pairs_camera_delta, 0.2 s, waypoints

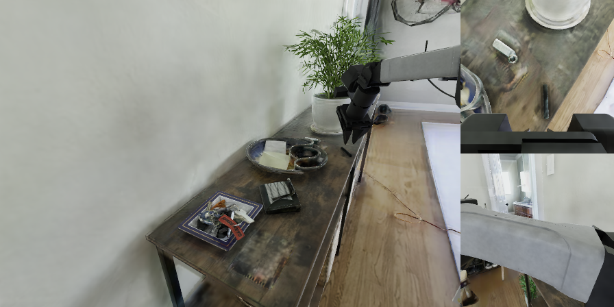R 413 -43 780, 8 56 82, 100 -8 -4, 26. Camera 393, -7 -90 -43

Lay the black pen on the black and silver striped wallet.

position x=+20 y=+9 z=+11 rotation rx=-3.4 ry=-1.2 rz=+0.1 grip=-1
